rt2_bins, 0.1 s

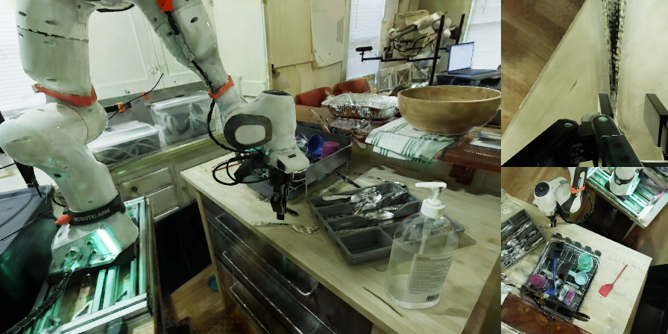R 471 -140 52, -1 2 -100, 66 75 0, 26. Camera 203 -671 490, 30 85 -43, 92 -38 -10

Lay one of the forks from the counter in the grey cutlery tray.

0 128 128 128 129 128 128 178
